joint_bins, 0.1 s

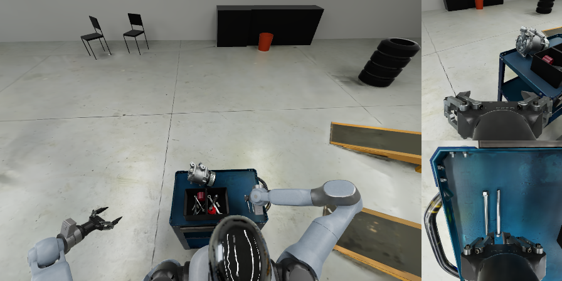R joints -130 -43 71 118 -37 5 -46, 448 -201 28, 38 0 -93, -2 100 0, 17. L joints 121 -39 -109 -94 -38 24 74, 307 565 229, 70 -39 -59, -49 -87 -2, 103. Camera -44 59 1158, 68 -1 -74, -2 -100 -1

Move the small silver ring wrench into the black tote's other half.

138 132 131 130 140 135 123 44 136 129 126 114 130 126 120 252
